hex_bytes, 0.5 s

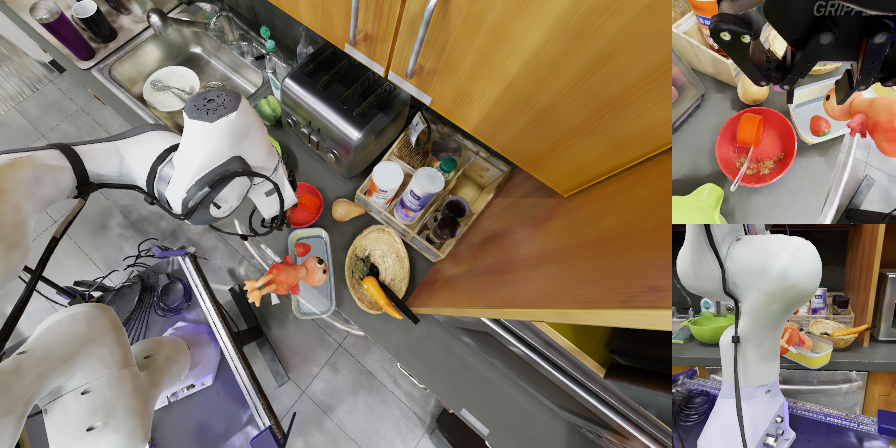R -102 622 211, 14 99 -9, -25 -5 -97, 49. Camera 806, 1 96 29, 100 -1 0

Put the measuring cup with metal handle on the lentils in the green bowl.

60D5D58F281B7F193C6D3
